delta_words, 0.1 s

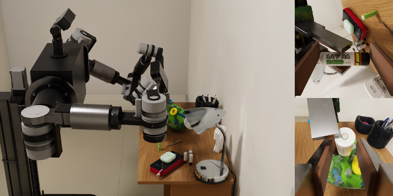R 61 897 1864, 37 37 85, 93 -20 -32, 22. L 54 899 1886, -2 40 -92, 32 87 37, 49. Camera 1083, 0 43 90, 100 0 0

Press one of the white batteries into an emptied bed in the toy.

R right 0 tipaway 0 open 3 L tipaway 0 close 6
